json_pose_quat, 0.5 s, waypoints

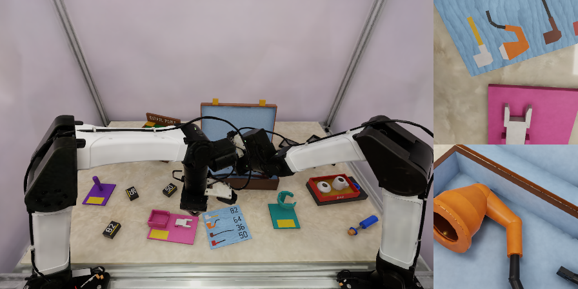R 388 -48 87, 69 41 -60, 55 -83 7, 31. L 185 78 104, 5 5 -100, -100 8 -4, 49. Camera -172 28 638, 76 -1 -65, -1 -100 1
{"right": {"position": [0.388, -0.048, 0.087], "rotation": [0.098, -0.851, -0.275, -0.436], "gripper": 0.031}, "left": {"position": [0.185, 0.078, 0.104], "rotation": [0.033, -0.677, 0.736, 0.002], "gripper": 0.049}}

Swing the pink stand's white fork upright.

{"left": {"position": [0.174, 0.090, 0.092], "rotation": [0.049, -0.661, 0.747, 0.048], "gripper": 0.050}}
